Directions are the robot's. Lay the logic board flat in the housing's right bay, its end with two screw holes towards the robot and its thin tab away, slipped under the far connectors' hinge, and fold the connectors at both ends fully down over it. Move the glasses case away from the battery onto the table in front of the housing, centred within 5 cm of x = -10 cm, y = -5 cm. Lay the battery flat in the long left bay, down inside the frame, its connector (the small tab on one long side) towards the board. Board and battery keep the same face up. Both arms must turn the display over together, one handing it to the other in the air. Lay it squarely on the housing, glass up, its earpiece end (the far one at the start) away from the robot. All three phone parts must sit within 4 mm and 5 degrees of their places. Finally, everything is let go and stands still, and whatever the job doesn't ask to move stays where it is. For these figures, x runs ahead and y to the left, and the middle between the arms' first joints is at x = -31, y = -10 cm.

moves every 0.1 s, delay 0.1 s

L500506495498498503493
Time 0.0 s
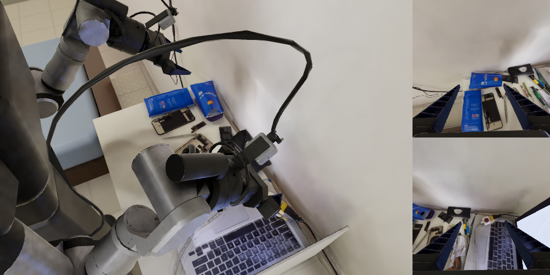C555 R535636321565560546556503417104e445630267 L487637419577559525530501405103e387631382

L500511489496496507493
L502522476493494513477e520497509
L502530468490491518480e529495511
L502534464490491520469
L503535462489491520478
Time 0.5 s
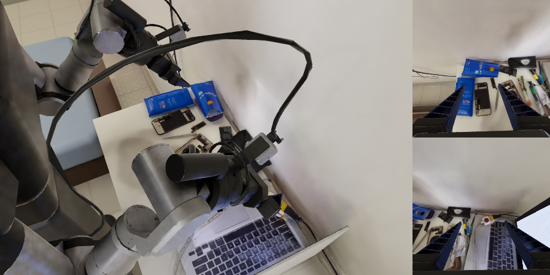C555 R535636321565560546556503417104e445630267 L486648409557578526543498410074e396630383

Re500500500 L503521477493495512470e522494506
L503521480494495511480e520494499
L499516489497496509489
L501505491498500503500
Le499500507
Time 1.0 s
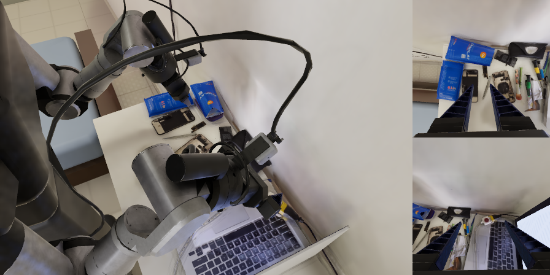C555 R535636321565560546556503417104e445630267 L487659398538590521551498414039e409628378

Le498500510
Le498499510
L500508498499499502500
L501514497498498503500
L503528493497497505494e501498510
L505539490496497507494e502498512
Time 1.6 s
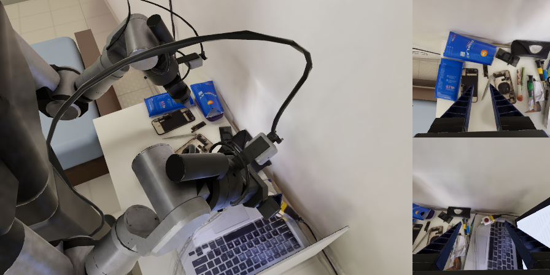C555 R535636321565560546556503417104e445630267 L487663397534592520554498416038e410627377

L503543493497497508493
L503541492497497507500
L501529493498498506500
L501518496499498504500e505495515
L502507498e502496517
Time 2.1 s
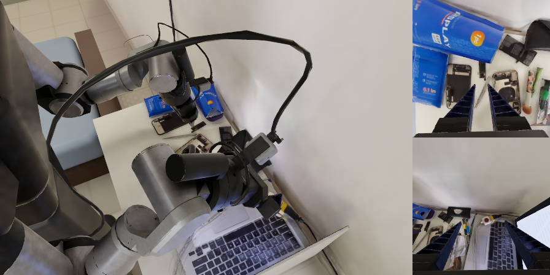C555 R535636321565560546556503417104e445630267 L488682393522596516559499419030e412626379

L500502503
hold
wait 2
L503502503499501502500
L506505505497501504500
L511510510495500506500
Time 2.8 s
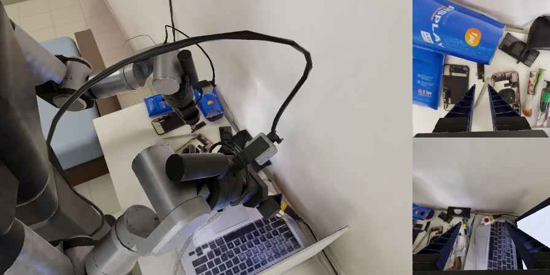C555 R535636321565560546556503417104e445630267 L489683393520597515558500419030e414625383

L514515512494500509500e532475523
L510513510496500506500e522479523
L504509510
L500508502
L500505501
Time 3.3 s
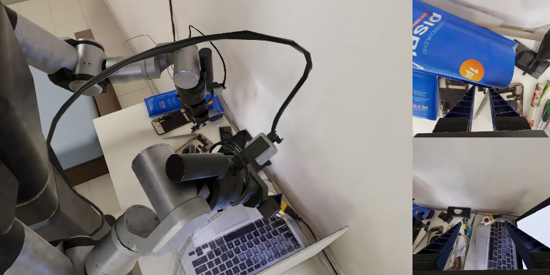C555 R535636321565560546556503417104e445630267 L494689397511599508558500419030e424617391

L500503500e500495511
Le500494514
L499500503
hold
L500500500500500500478
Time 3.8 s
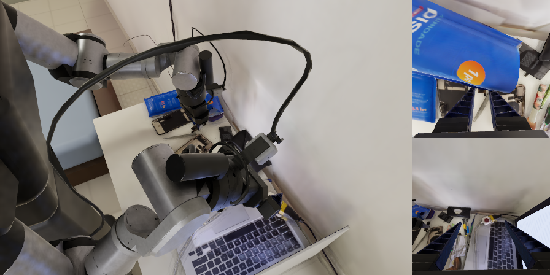C555 R535636321565560546556503417104e445630267 L494691397511599508558500418030e424616394

L500500500500500500478
L500500500500500500489
L500500500500500500490e501497505
L500500500500500500490e501497505
L500500501501500500490
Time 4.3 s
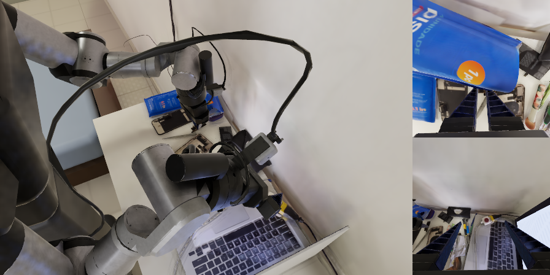C555 R535636321565560546556503417104e445630267 L494691397511599508558500419019e424615395

hold
hold
hold
hold
hold
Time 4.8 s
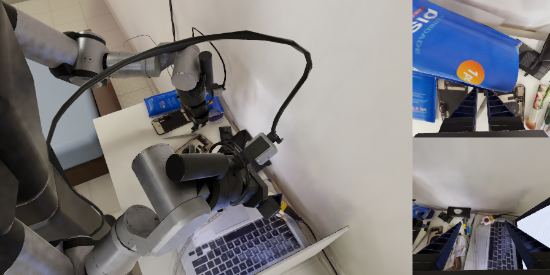C555 R535636321565560546556503417104e445630267 L494691397511599508558500419019e424615395

hold
L499497500
L498493499500499500490
L492488494500489499490
L488485491501480497490
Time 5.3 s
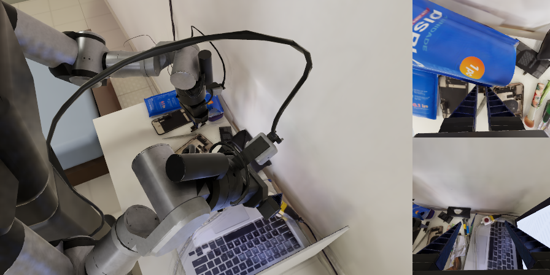C555 R535636321565560546556503417104e445630267 L493688396511599509562500421019e423616395

L490490490497472497490e490505503
L494495490493465498490e495502503
L493497497494463499490
L494498493492461499490
L494498492492461499490
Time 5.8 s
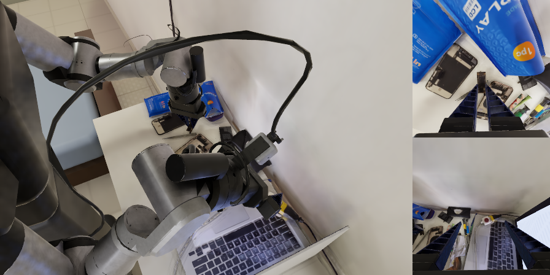C555 R535636321565560546556503417104e445630267 L488685393509599507596494472019e419619394

L494497493492461499490e492505498
L494498492492461499490e490505501
L493498496493462500490
L494499493493462501490
L495499493493461501490
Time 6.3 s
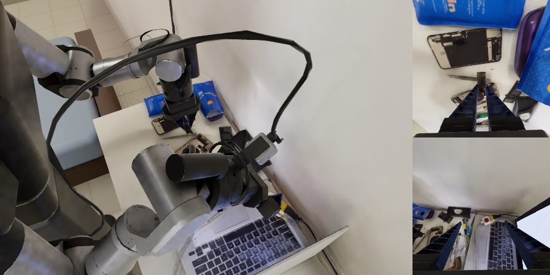C555 R535636321565560546556503417104e445630267 L485683389507600499588494546019e415622390

L496499491493461503490e498503493
L496500492493461505490e501500497
L498501495495463506490
L498502493494462507490
L499502491493462508490
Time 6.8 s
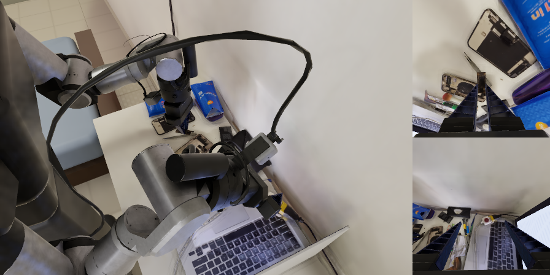C555 R535636321565560546556503417104e445630267 L483684386502600492532507594019e415624384

Re500500500 L499501495496479505490e503498503
L500500495496479504490e501498507
L498502497495467507490
Re500500500 L499501495496479504490e501499500
L499501495496478504490
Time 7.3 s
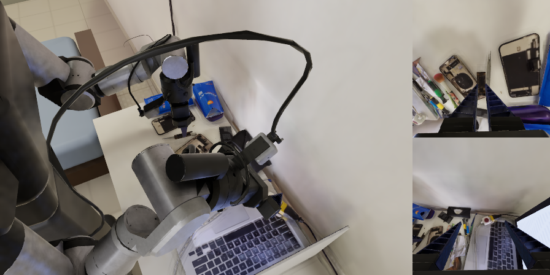C555 R535636321565560546556503417104e445630267 L482684383499598482479517596019e418623382

Re500500500 L499501499498483504490e499500503
L499501495496481504490
L499501496496470506490
L499502494496475505490
L499501496497485503490e496501507
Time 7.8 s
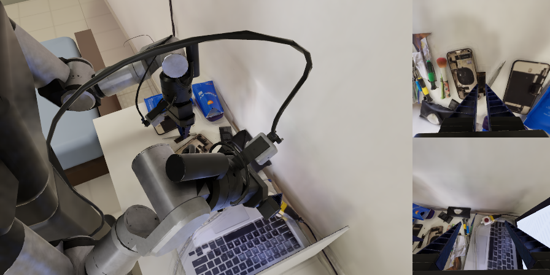C555 R535636321565560546556503417104e445630267 L482685381499597476439519577019e418623381

L499501498498493501490e496500509
L498501502
hold
hold
hold
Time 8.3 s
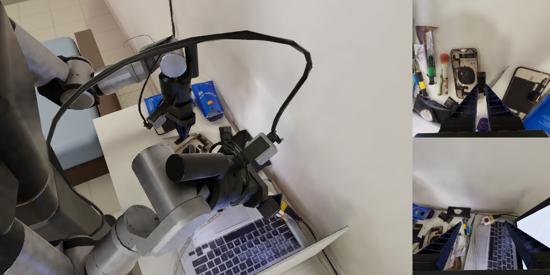C555 R535636321565560546556503417104e445630267 L482685380500596473431520570019e417623383

hold
L504501496
L508502491501500499490
L517504481502500498490
L523506474503499498490e510495498
L518506479e508495504
L508507492
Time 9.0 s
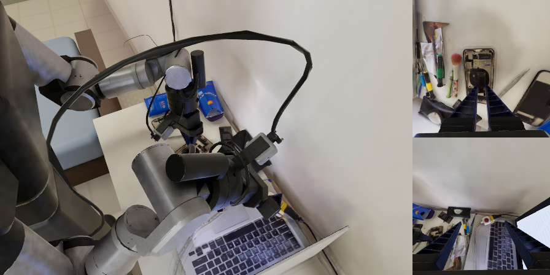C555 R535636321565560546556503417104e445630267 L489687372503597476431519569019e420622381

L504507498
L502505498
L501503498e498498513
L501501498e498497517
L500500503502501499514
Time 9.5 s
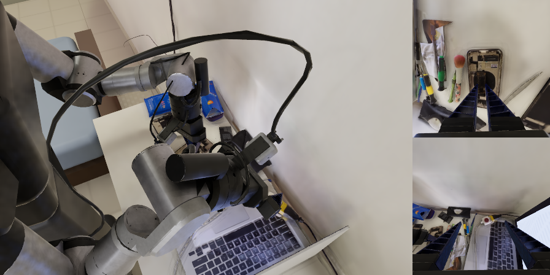C555 R535636321565560546556503417104e445630267 L490690370503597475431520569019e421621383

L500500501501500499506
L502498498504500500516
L503496496508501501512e508494505
L504497490510503501521e511493503
L506500493512504500514
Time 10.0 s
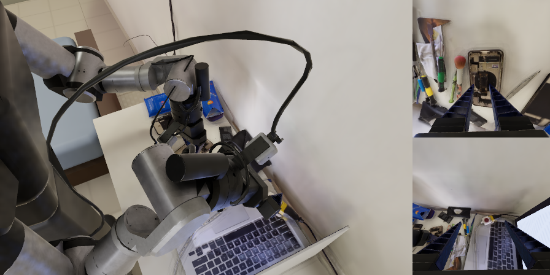C555 R535636321565560546556503417104e445630267 L491689369502599484431513571040e422620386

L503503493506502500507
L501504496
L500503500
L501501499
L502501498500500500489
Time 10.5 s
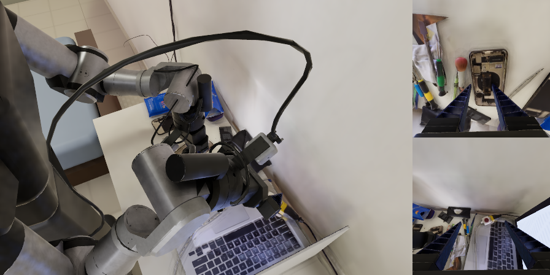C555 R535636321565560546556503417104e445630267 L492690368502600492433507574050e425618384

L503501496500500500489
L503501495500500500484
L502501495500500500489
L501501496500500500488e503497504
L501501498500500500493e502497505
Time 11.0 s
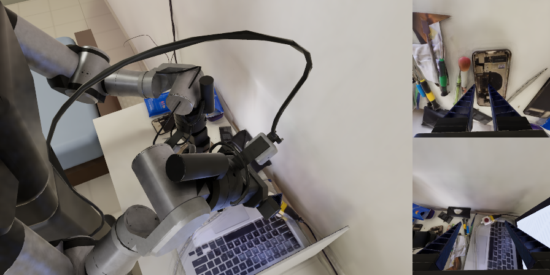C555 R535636321565560546556503417104e445630267 L493690366502600492433507574030e426618383

hold
hold
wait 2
R498502502499498500500 L500499500
R497504504498496500500 L500496500
R492509508496491500500e511495476 L499488501500501500500
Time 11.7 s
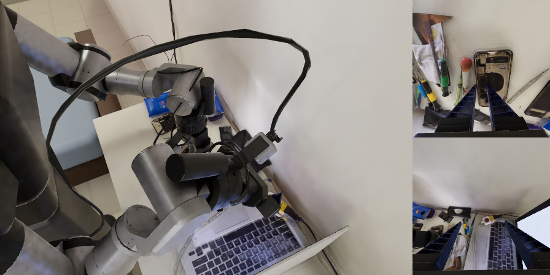C555 R534637321565561547557502418104e446630266 L493690366501600492433507574026e427617385

R489513512494487501500e516493468 L500481502499502500500
R485520515491483501495 L494477511493517504505
R483521520491480500495 L487476520488531508505
R482521521491479501494e519492486 L486479530491536508500
R482521520490479501500e522491489 L485483527493540507500e518470524
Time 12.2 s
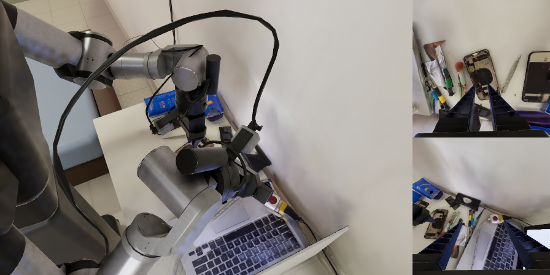C555 R528644329551567554576494435099e451627257 L489681370491598483454511588029e429613391

R482521520490479500500 L483487527499542505500e512475522
R481522521491479500500 L483490530504543501500
R482522520490478501494 L483492526504545500500
R482521520490479501494 L484492526504545500500
R482521520490479500495 L485492524504544500500
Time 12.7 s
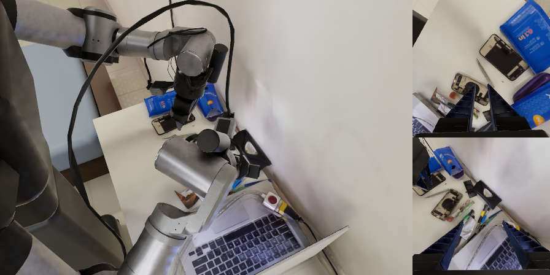C555 R518655340527577558595487473093e462623256 L480675385474596497532512594030e433603401

R481522520490478501500 L486492524504545499500e489485528
R482522519490479501500 L486494522504545498509e486483531
R483522519490479500500 L488495523505545498509
R481522521490479501494 L489497520503546498514
R481521520490479501494 L489498520503546497510
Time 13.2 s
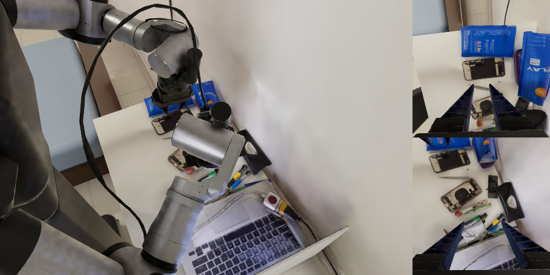C555 R507667352503588548597487519087e473619267 L473671399487596525595505530040e425595416

R481521520490478501494 L489498519503545497516e472478531
R481522520490479501500 L489499517502545498511e469476529
R482521519490480500500 L490498518502546497516
R483519517491481500500e515479534 L488499517502545497511
R487515514492485501500e515478528 L488500516502542498515
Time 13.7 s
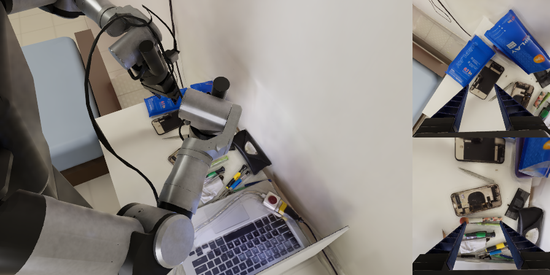C555 R498677361488594531584493553080e479614283 L469670409515594529589500454061e411586431

R494513509493487499500 L488500516502540498510
R494509507496492500495 L491500511502528499509
R496505504498496500495 L493500507501517499505e481493504
R499502502e507491504 L497500501500508499500e489499501
R499501502e507492501 L498500501
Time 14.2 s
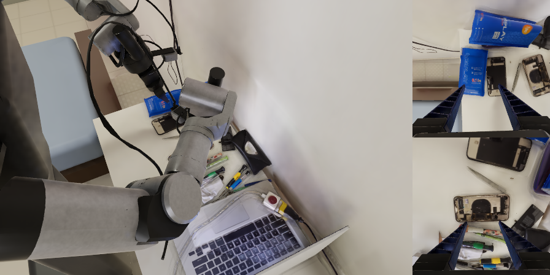C555 R493683367481596519572500569076e482607294 L465670417534593517544500410079e394575438

R504501498 L500500497
L500500497
L500500497
L500500497
hold
hold
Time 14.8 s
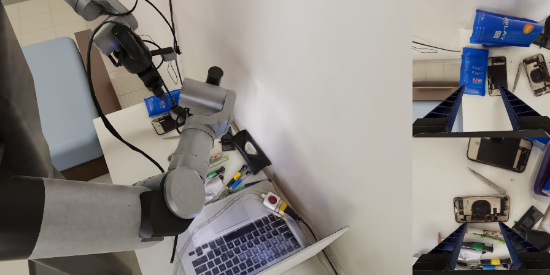C555 R493683367482597519572500570076e483605294 L465670417534593517544500410080e393575438

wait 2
R500504501
R499507501
R497508502500498500500
R497509502e505492504
R498508501e507490503
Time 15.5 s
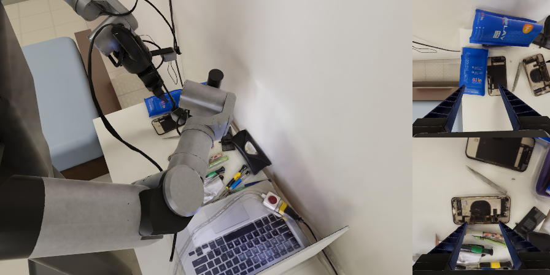C555 R492686368481596519571500570076e483605295 L465670417534593517544500410080e393576438

R503506498
R500503499
R499501500
R499501500500500500485e505492502
R499501500500500500485e507491502
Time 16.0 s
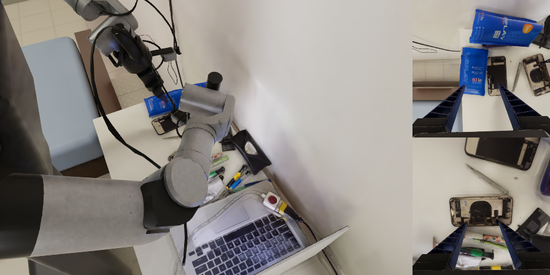C555 R493688367482597519571500570076e485603295 L465670417534593517544500410080e393576438

R502500499499499499483
R499500500500500501489
R498500500500500501492
hold
hold
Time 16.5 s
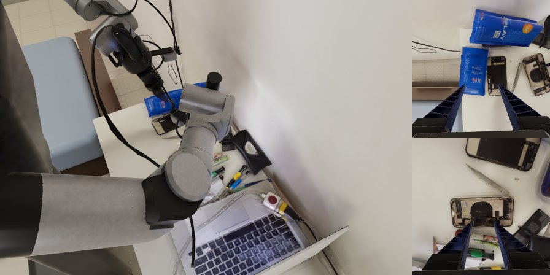C555 R492688367481596518571500571052e486601296 L465670417534593517544500410080e393576438

hold
hold
R500501500500500500492
R500502500500500500492
R500502500
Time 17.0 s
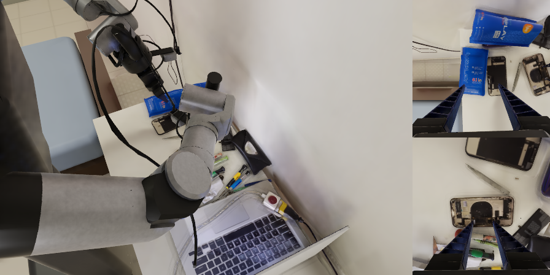C555 R493688367481597518571500571048e486600296 L465670417534593517544500410080e393576438

R500502500
R500502499e504493501
R500502499e505492501
R502502497
R502502498
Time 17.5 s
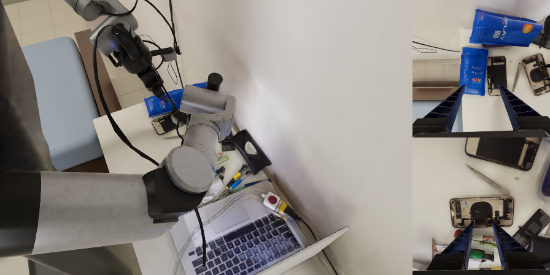C555 R493688367481596519571500571044e488598296 L465670417534593517544500410080e393576438

R502502498
R501502498
R500502498
R500502498
R500502498
R501502498
R501496498
R502491497
R517484499501505493511
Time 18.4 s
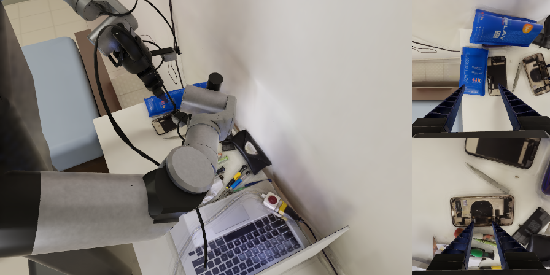C555 R493687366481597518571500570044e489598295 L465670417534593517544500410080e393576438

R531479501502509487511
R543481502503512480515
R552485503503516475510
R550488502503516476514
R548488502503515477509
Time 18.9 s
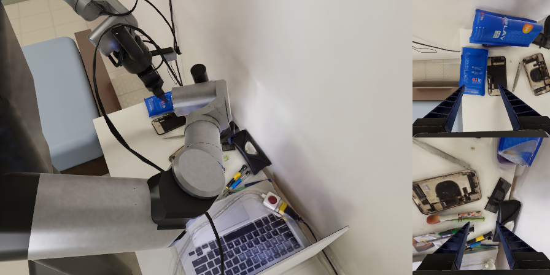C555 R516679366519596522582472550066e492594292 L465670417534593517544500410080e393576438

R532492501502510484507
R519496501501506491500
R509498500500503496500
hold
hold
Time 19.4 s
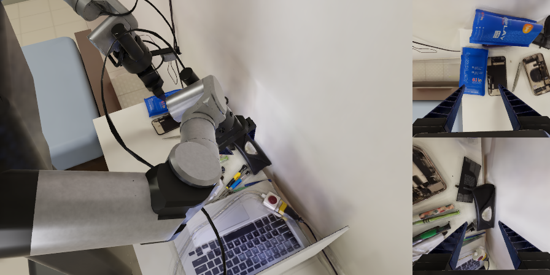C555 R529675366542588520580453537075e491594294 L465670417534593517544500410080e393576438

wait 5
R503504501
R506508503500499500500
R513516505500498500500
R517523507
R514520502500500500500
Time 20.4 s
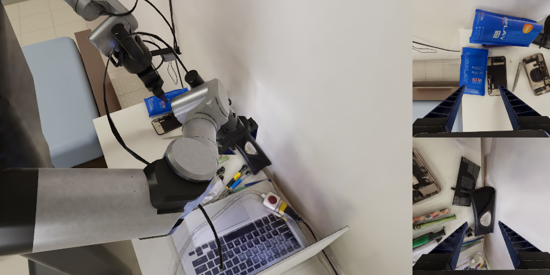C555 R533680369542588521579453539075e490595297 L465670417534593517544500410080e393576438

R508514499
R503510499500500500493
R503506499500500499493
R503504498499500499491
R501503499500500500494
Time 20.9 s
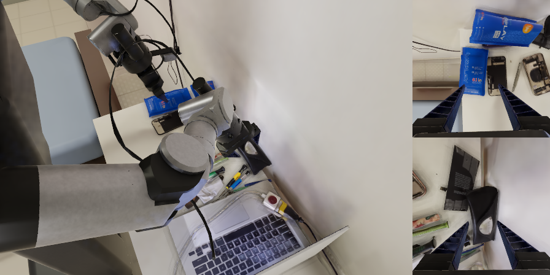C555 R535685370542588521579453539067e487597300 L465670417534593517544500410080e393576438

R498502498
R495502496
R496502496
R498502497
R503501499
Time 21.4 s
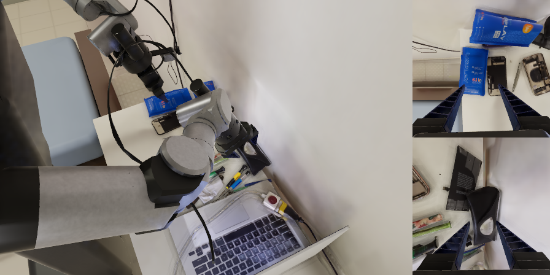C555 R534686369542588522579453539063e487597299 L465670417534593517544500410080e393576438

R507501501
R505502501
R502502501
R500502501
hold
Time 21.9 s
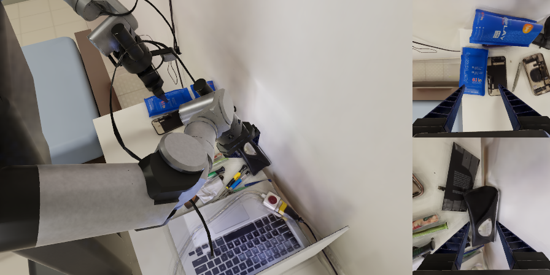C555 R536686370542588521579453539063e486597301 L465670417534593517544500410080e393576438

R500501499500500500460
R500501499500500500460
R500501499500500500460e502496502
R500501499500500500460e502495502
R500500499499500500460
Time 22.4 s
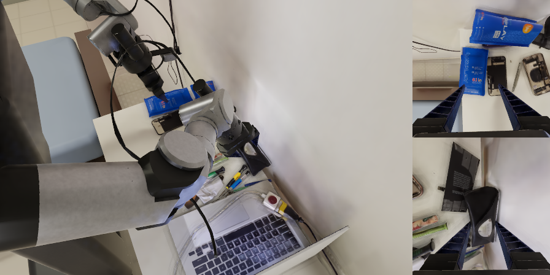C555 R536687370542588521579453539058e486597301 L465670417534593517544500410080e393576438

hold
hold
hold
hold
R499494499
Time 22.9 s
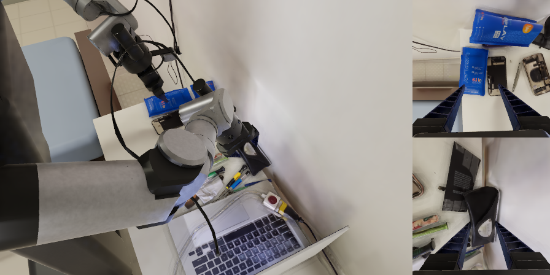C555 R536687370542588521579453540058e487596301 L465670417534593517544500410080e393576438

R498488499
R489480498
R480475497
R462479495
R448485492501498501490
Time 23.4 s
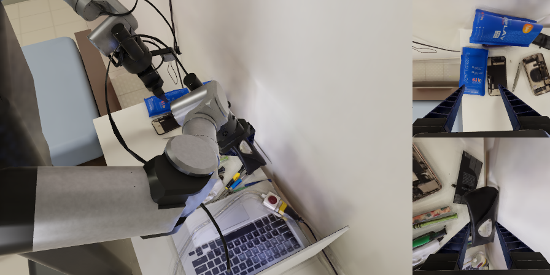C555 R530679367543588520580453538058e491594296 L465670417534593517544500410080e393576438

R438495490499497504490
R439497490498499505490
R439498491498499505490
R437499491498498506490e488516502
R438500490497499506490e487517505
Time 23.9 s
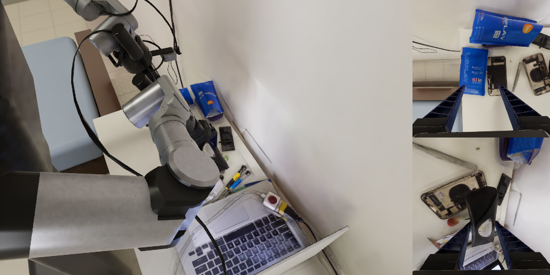C555 R502676362537591518582459539058e491596292 L465670417534593517544500410080e393576438

R438499491498500506490
R440500491498499505490
R441502490498499505490
R451509492499499504490
R462515494e490502514
